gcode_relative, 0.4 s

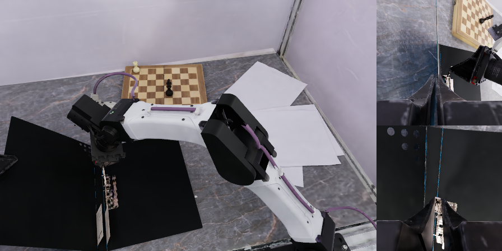R 341 138 52, 44 29 -85, 10 -96 -27, 10. L 301 317 180, 86 -33 -40, 1 -76 65, 2. Camera -116 14 717, 62 -15 -77, -22 -98 1

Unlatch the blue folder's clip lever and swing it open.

T1 G91 G1 X1.4 Y-2.3 Z-0.3 A0.1 B-0.1 C-0.3 S34.1
T2 G91 G1 X0.0 Y-0.4 Z-0.1 A0.0 B0.0 C-0.2 S0.0
